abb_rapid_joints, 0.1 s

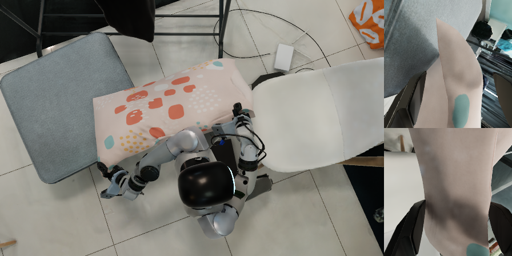R joints -66 22 42 16 -61 -24 84, 189 216 727, 16 55 -82, -18 83 53, 66. L joints 63 -11 -64 70 88 65 -35, -363 143 584, -56 64 -53, -52 23 82, 74. Camera -34 14 1878, 3 16 -99, 98 -21 0
T_ROB_R: MoveAbsJ [-65.9,22.4,42.0,16.4,-60.6,-23.6,84.5], vmax, fine, tool0;
T_ROB_R: g_MoveTo 66.3;
T_ROB_L: MoveAbsJ [63.2,-11.4,-63.8,70.5,88.1,65.2,-34.8], vmax, fine, tool0;
T_ROB_L: g_MoveTo 74.1;

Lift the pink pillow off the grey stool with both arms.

T_ROB_R: g_MoveTo 35.8;
T_ROB_L: MoveAbsJ [62.9,-10.6,-64.2,68.8,88.5,64.7,-36.6], vmax, fine, tool0;
T_ROB_L: g_MoveTo 65.2;
